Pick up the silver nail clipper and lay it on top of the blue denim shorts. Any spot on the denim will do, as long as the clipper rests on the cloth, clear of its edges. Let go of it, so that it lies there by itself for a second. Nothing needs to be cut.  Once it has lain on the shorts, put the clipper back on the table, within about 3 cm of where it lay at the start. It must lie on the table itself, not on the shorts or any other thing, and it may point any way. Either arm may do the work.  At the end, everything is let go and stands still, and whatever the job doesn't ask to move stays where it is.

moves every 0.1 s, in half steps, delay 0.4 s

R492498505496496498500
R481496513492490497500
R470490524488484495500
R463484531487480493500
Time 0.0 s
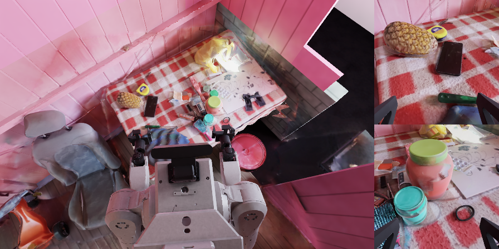C569 R547811365491538592600501509089e555797207 L422809357490535593599500511088e445798199

R459482535485478491500
R459482537485478491500
R459486537483480491460
R459490539483480491460
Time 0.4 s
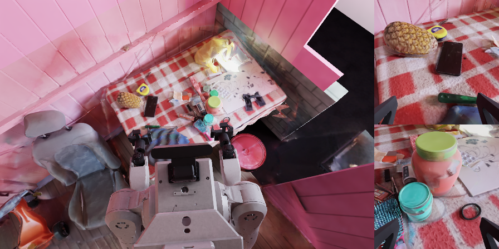C569 R543812367486546588599500515089e558799212 L422809357490535593599500511088e445798199

R457492541483480489460
R457496541481482488474
R460504543477482486490e760418704
R458516545469480481500e759392740
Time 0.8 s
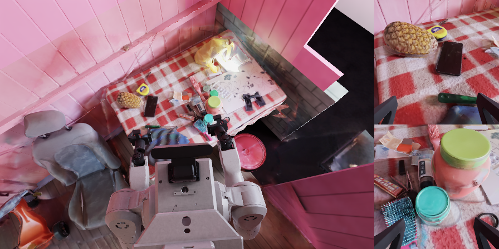C569 R534811373477559577596498529066e566803227 L422809357490535593599500511088e445798199

R452534548460478477500e743370774
R453544556454478470500e716352802
R463558563449480466500e687336816
R473570564445482461500e657328816
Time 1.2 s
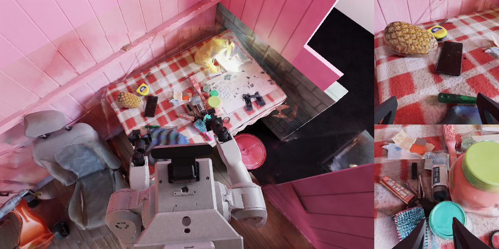C569 R526810379472564572593499538029e580802243 L422809357490535593599500511088e445798199

R489574557447486460500e641324796
R501580558445488459500e619322785
R513580559447492458500e601324769
R523580560449496458500e584330750
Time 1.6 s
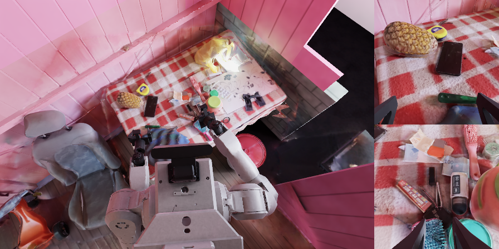C569 R514810383465568564589502546029e595797262 L422809357490535593599500511088e445798199

R533576559451498458500e570338730
R541568558457500460500e561344710
R548562556461502463500e551352689
R548554556465504467500e542360672
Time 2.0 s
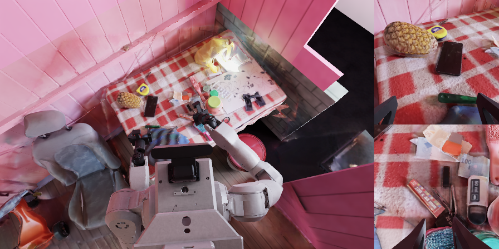C569 R507813385463574556585503552029e600791277 L422809357490535593599500511088e445798199

R548548554468504469500e534370655
R546540554472506472500e525380638
R542530550478506476500e520390620
R541520543484506481500e518408596
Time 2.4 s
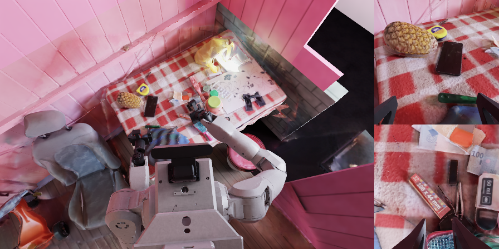C569 R503818387467583545583503555029e604782294 L422809357490535593599500511088e445798199

R537510537489506485500e514428569
R533500533493506489500e512448547
R522492526498504496500e508470525
R509490515
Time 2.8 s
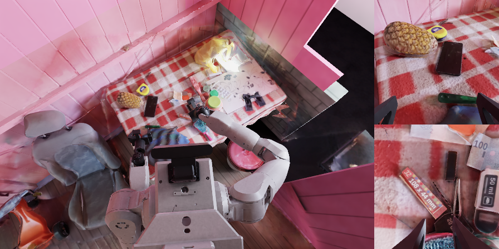C569 R504824390473589536583502556029e606773307 L422809357490535593599500511088e445798199

R504498500
R500504494
R502504496
R500502496
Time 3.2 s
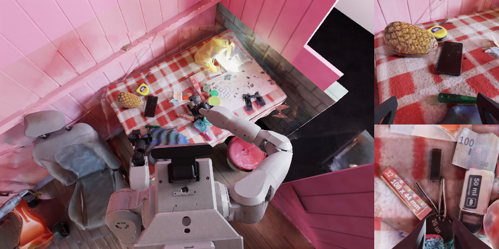C569 R508824395479592533584500554029e608765315 L422809357490535593599500511088e445798199

hold
hold
hold
hold
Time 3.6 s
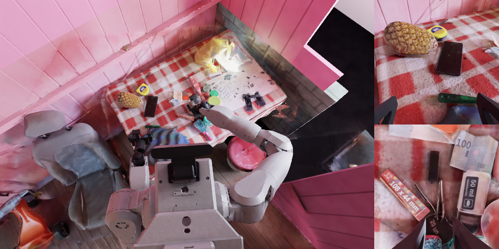C569 R508824395479592533585500553029e608764315 L422809357490535593599500511088e445798199

R500502502
R498504506
R495506512498500498500e498474528
R495508516e495464538
R492498527
R493484542502504500500
R489494533e485470537
R484506521498500498500e485464541
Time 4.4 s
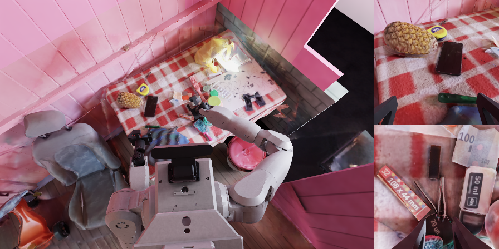C569 R508826394480593532585500553029e608764316 L422809357490535593599500511088e445798199

R490506523
R489494537
R490498529500502500500e485472533
R488508519e485466535
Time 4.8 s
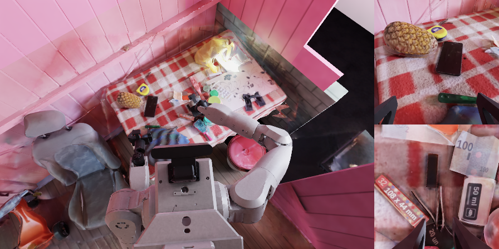C569 R507829397481593530585500553029e606759322 L422809357490535593599500511088e445798199

R490504519
R490496527
R495504518e490480521
R495512510e490478519
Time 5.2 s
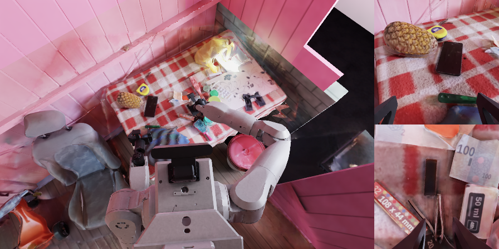C569 R506832400483594529585499553029e603755327 L422809357490535593599500511088e445798199

R497514508
R495510516
R498520506
R498522502
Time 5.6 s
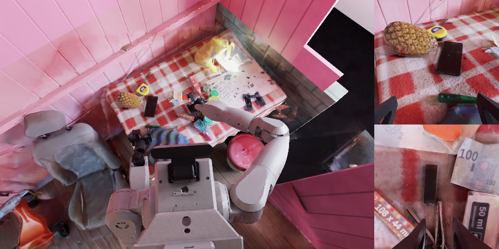C569 R505834402483594529585499553029e602752330 L422809357490535593599500511088e445798199

R500520498
R498518496
R498514498
R500512498
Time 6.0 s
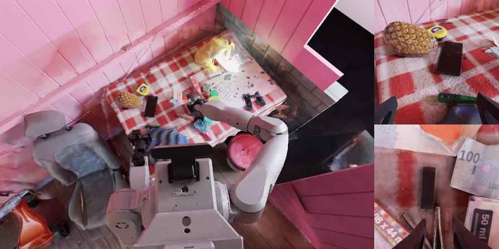C569 R504836404482594530585499552029e600751332 L422809357490535593599500511088e445798199

R500512496
R500514496
R500508500
R500504502
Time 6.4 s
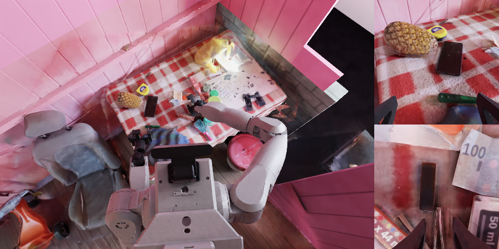C569 R504840403482594530585499552029e600752331 L422809357490535593599500511088e445798199

hold
R496500502
R498498502
hold
